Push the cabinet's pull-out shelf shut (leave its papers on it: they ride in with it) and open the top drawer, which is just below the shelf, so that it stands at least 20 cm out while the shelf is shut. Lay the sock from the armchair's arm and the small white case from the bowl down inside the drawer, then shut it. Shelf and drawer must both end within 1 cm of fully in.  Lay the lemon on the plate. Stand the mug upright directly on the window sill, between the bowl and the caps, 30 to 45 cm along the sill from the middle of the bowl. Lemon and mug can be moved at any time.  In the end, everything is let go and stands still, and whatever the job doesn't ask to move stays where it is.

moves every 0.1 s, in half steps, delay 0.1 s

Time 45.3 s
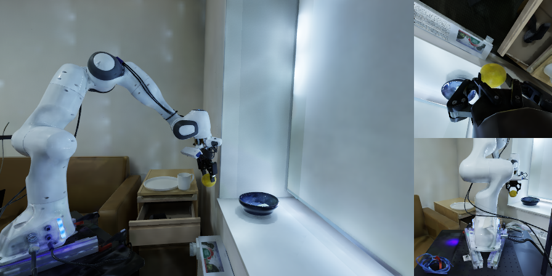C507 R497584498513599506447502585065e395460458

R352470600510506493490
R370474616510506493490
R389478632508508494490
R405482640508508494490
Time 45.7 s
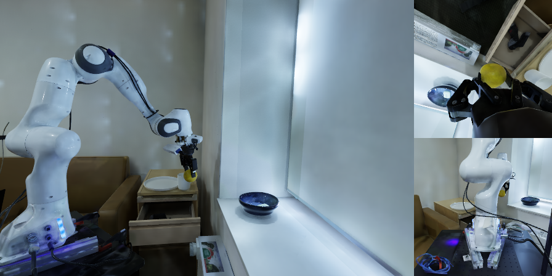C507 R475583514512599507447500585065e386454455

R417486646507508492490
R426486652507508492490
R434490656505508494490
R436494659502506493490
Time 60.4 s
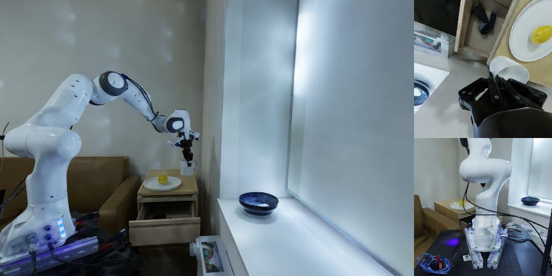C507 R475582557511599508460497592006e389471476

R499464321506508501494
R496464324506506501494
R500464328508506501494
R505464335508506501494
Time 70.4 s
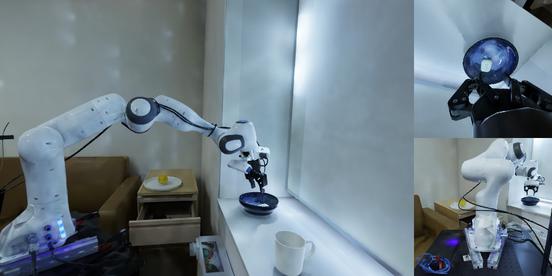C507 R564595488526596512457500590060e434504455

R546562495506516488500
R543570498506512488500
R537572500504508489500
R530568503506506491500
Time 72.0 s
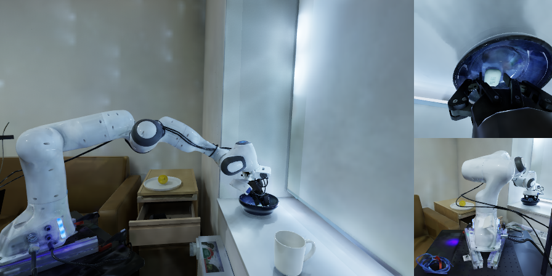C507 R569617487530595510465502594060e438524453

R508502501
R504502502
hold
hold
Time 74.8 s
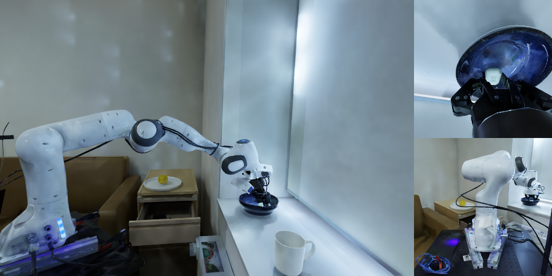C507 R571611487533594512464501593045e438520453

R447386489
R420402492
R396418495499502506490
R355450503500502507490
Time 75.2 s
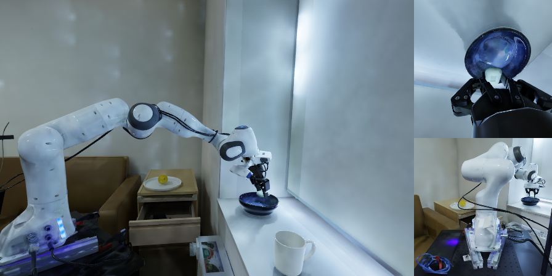C507 R568596486533594511465501594045e433504456

R324472511499502508490
R295488515499502508490
R276494517500502510490
R268494515500504510490
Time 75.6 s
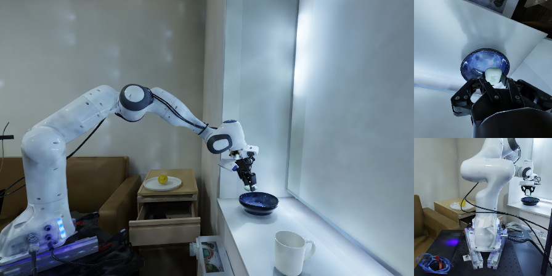C507 R548593490530595509466502594045e422487461

R265490512500506510490
R266490514502506509490
R270492516502506509490
R278500530500506507490
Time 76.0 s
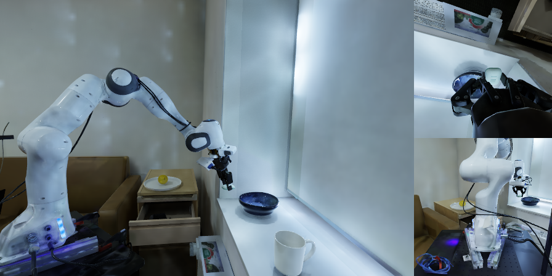C507 R521594495526596508468501595045e408473465

R288508543500506507490
R307524566500504507490e418446494
R324536581500504507490
R350548596499504506490
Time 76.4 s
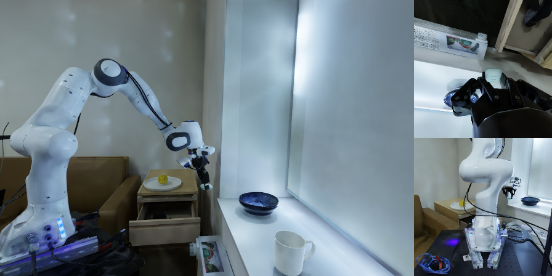C507 R494598506521598506470501595045e396466467

R369556609501506504490
R385564617500506503490
R398576621500506503490
R414594616498504501490
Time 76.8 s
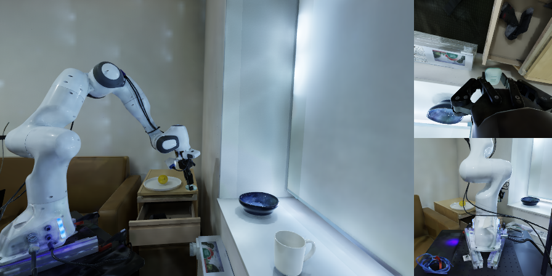C507 R475606523517598505472500596045e389469474

R427610609500504503490
R444626589
R458636571501506502490
R476644548
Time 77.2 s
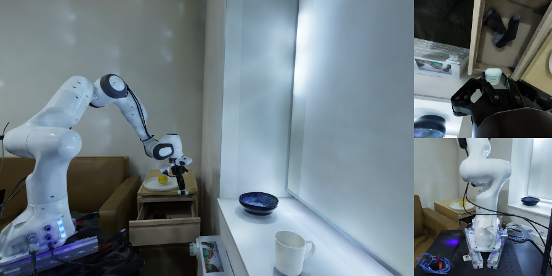C507 R465620536514599503473501596045e388478482

R486648535
R497652522503504498490
R502652516504504499490
R502648513506504498490
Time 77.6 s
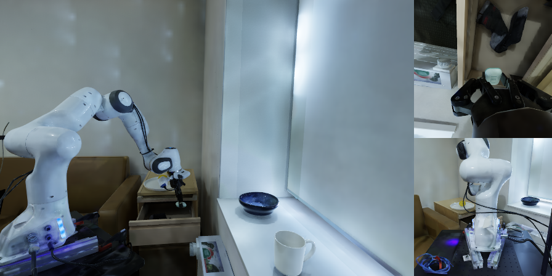C507 R462644539514599501473503596045e391496491

R502642516507504500490
R502622516507504500490
R500600517507504500490
R499570518509504498490
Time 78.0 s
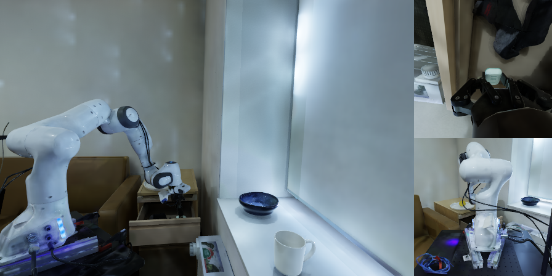C507 R463661539514599501473503596045e395510494

R497548520509504498490
R496532518507504500490
R495524516507504500490
R492514513507504500490
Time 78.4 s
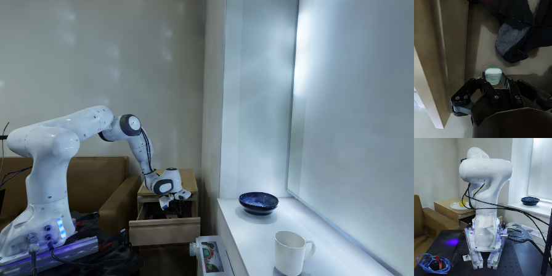C507 R464670540515599501473503596045e397519494

R492510509506504501490
R490504507506504501490
R490502507506504501490
R489500506506504501490
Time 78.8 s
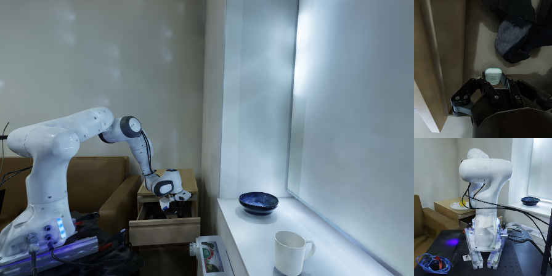C507 R464671540515599502473503596045e397520494

R489502506506504501490
R492500503506504501490
R494500499
R496498498
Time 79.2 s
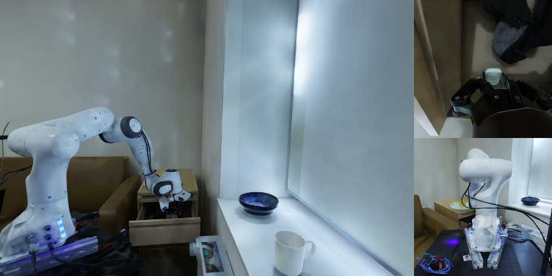C507 R463671542515599504475500597045e397520494

R496498495
R496496495
R496496495
R496496495
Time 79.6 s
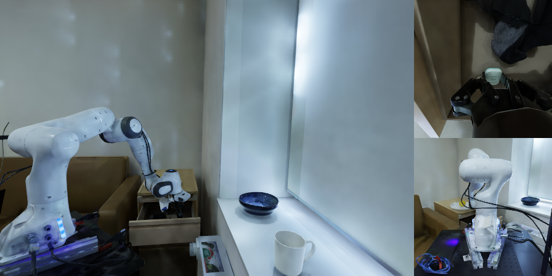C507 R463671541515599504475499597045e398520494

R498496497
R498496497
R496496498
R496496498
R497496500
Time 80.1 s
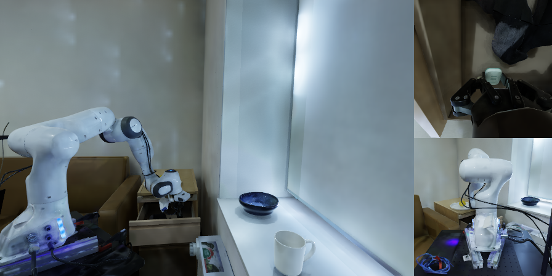C507 R463671541515599504475500597045e398520494

R498496501
R498496501
hold
hold
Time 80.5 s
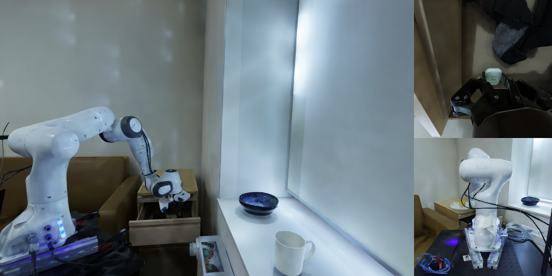C507 R463671541515599504475500597045e398520494

hold
hold
hold
R500498500500500500515
R500496500500500500515
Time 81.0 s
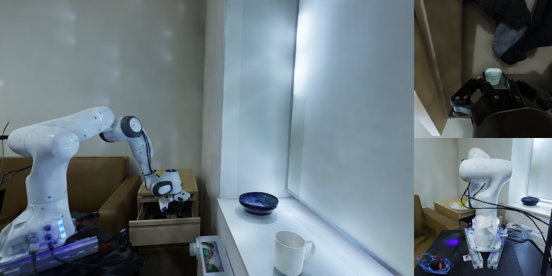C507 R463671541515599504475500597045e398519494

R498472501500500500515
R500450500500500500510
R499414498498496501500
R499386496497490502500
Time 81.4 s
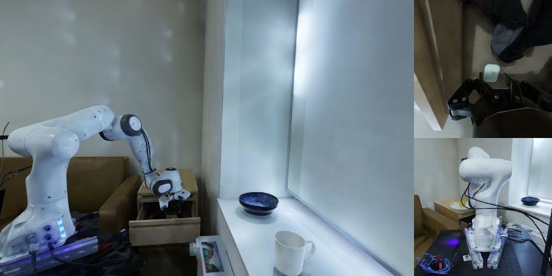C507 R463666542515599505474499597060e397514493

R497366492492472509500
R493356488488456514500
R493358478488442517500
R495366469486432518500
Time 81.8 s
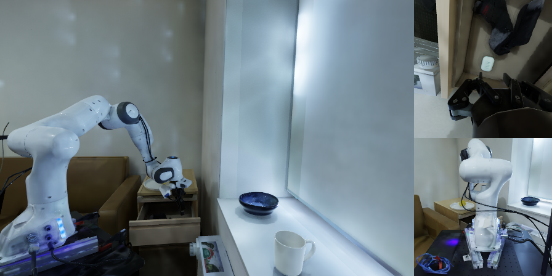C507 R463647544510599505457500590060e397500490

R497394455489436516500
R498418447492442513500
R494446422497440510500
R492464399500436507500
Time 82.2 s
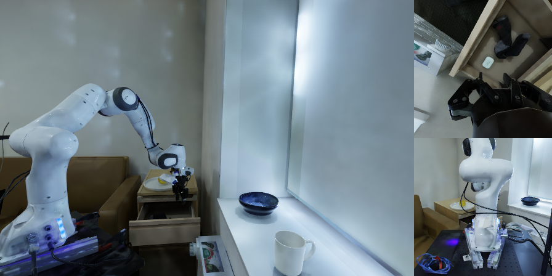C507 R462632538501600503431499572060e399485482

R492480374504434505500
R495486359507434502500
R497492358510434500500
R498496360512434499500
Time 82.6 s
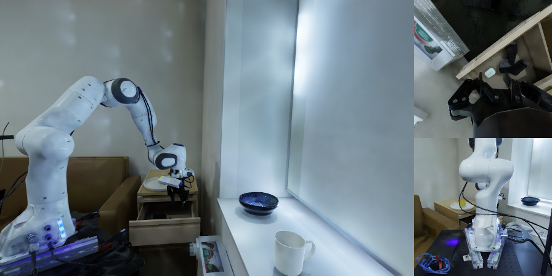C507 R460631519495600504411494545060e406477471

R499508388512440499500
R502520416512448499500
R506550451513450500500
R509576476514450502500
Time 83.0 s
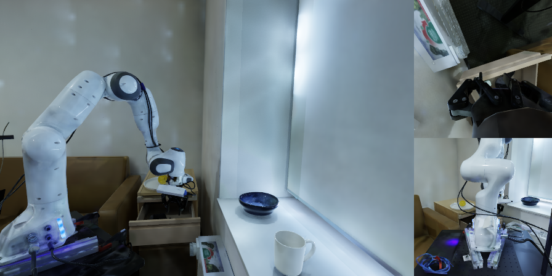C507 R457634502491599508402489517060e414475461

R515602496512454503500
R522622509512460503500
R530616520511468502500
R533604525510476500500
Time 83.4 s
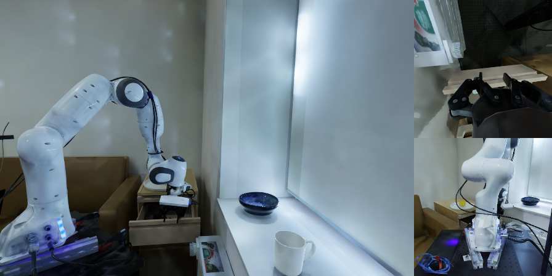C507 R454646500484598509401485493060e422482457

R536574525508486497500
R537546523506494495500
R534528519505498494500
R535516517504500495500
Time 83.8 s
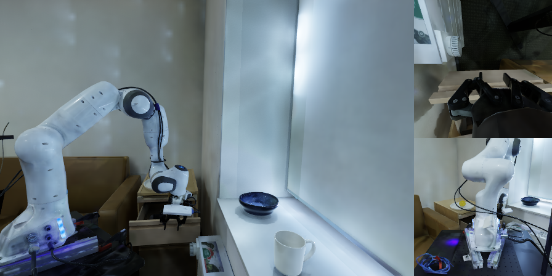C507 R455653501482598510402484487060e427489457

R532514513504500495500
R533514511
R525516507
R515516504
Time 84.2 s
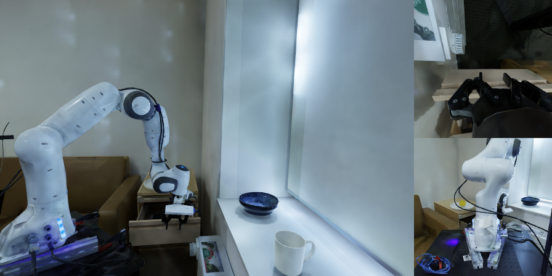C507 R457653502484598511402485485060e428490457

R507512502
R501506504
R498500504
R498494504
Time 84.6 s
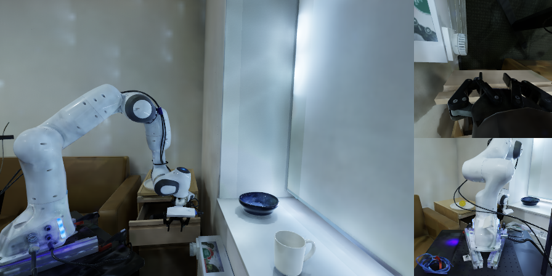C507 R459656503484598512402486486060e429493457

R498494501
R499494498
R499494496
R499494496
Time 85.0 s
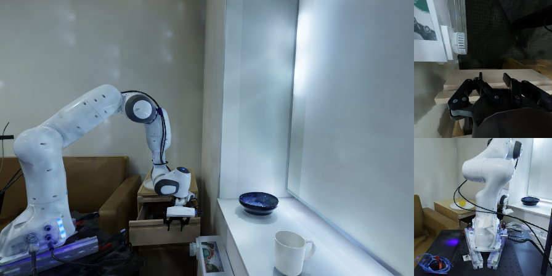C507 R459656503484598512402486487060e429493457

R499494496
R499494496
R499494496
R499494496
R496496495
R496498495
R496498495
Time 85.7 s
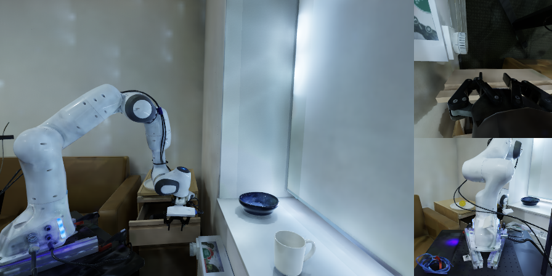C507 R459655503485598512402486487060e429493457

R496500495
hold
hold
hold
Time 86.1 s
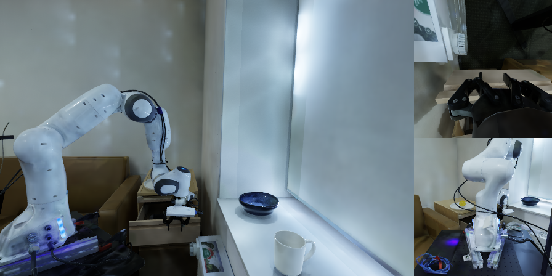C507 R459655503484598512402486487060e429492457

hold
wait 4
R500500513
R498500524502500503500
R496500535
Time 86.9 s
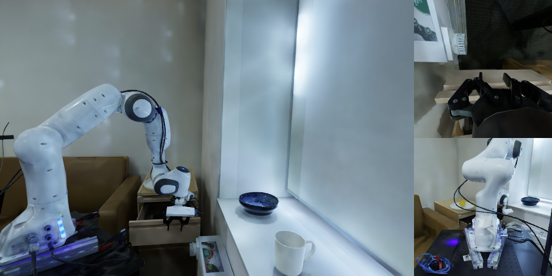C507 R459655503485598512402486486060e429492457

R497500542505500504500
R497502547505500504500
R496504548506500505500
R496506555508502507500
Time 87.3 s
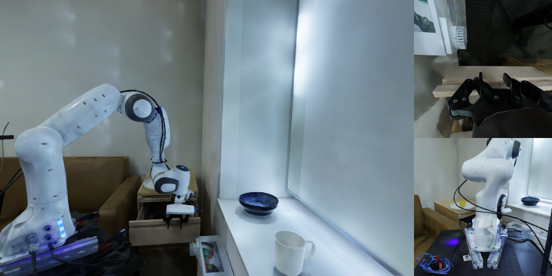C507 R458654508484598513402486486060e428492458

R495510564508502507500
R494512589513502508500
R489512620516500508500
R487512644520500507500
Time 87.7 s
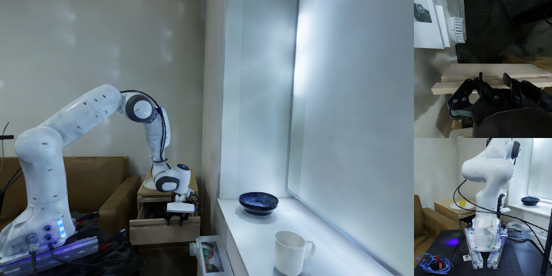C507 R457653514482597515402485486060e428494459

R486512655522500509500
R485512658523500508500
R487512657523500511500
R487510654523502511500
